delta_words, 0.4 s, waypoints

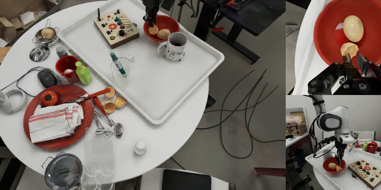R 45 608 679, 9 99 7, -41 10 -91, 21. Camera 684, 0 89 46, 100 0 0

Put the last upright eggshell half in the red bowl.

R left 59 up 72 near 111 tipnear 5 ccw 27 tipleft 3 open 36
